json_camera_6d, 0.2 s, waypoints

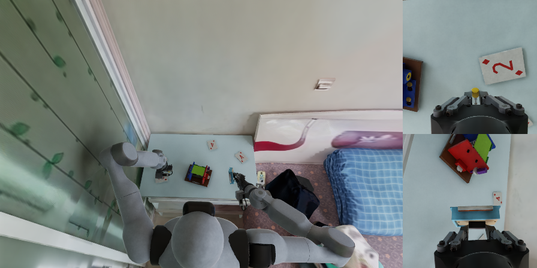R 211 261 1341, -26 -22 94, -14 -95 -27, 31. L -222 253 1473, 9 36 93, -100 1 9, 13. Camera 1396, -2 -56 -83
{"right": {"position": [0.211, 0.261, 1.341], "rotation": [-0.955, 0.201, -0.218, -0.140, -0.954, -0.267], "gripper": 0.031}, "left": {"position": [-0.222, 0.253, 1.473], "rotation": [-0.028, 0.933, -0.358, -0.996, 0.006, 0.093], "gripper": 0.013}}

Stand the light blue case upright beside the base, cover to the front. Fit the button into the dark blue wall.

{"right": {"position": [0.211, 0.253, 1.334], "rotation": [-0.965, 0.046, -0.257, 0.017, -0.971, -0.238], "gripper": 0.016}, "left": {"position": [-0.226, 0.249, 1.473], "rotation": [-0.179, 0.917, -0.356, -0.975, -0.118, 0.187], "gripper": 0.001}}
